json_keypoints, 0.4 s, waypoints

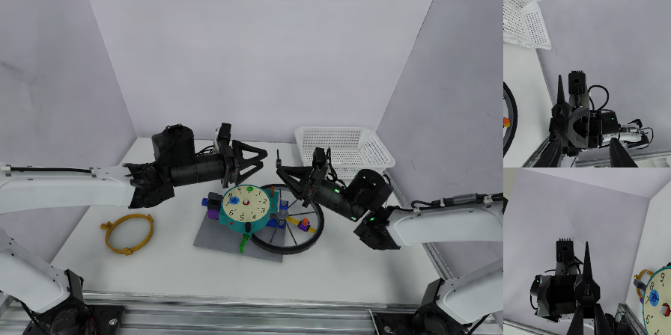R 252 -65 280, 46 87 15, 26 3 -96, 9. L 248 -8 319, 34 -94 -5, -27 -15 95, 35. Camera -174 11 666, 75 0 -66, 2 -100 2
{"right": {"points": [197.1, -170.2, 261.9, 248.4, -65.7, 294.5, 256.0, -64.8, 266.4]}, "left": {"points": [207.9, 105.1, 325.1, 240.7, -12.0, 344.6, 255.5, -3.7, 292.7]}}

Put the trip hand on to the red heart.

{"right": {"points": [186.9, -165.0, 276.3, 239.9, -64.9, 317.2, 245.5, -62.2, 298.3]}, "left": {"points": [206.7, 105.2, 324.3, 240.4, -11.2, 345.8, 255.9, -3.3, 293.4]}}
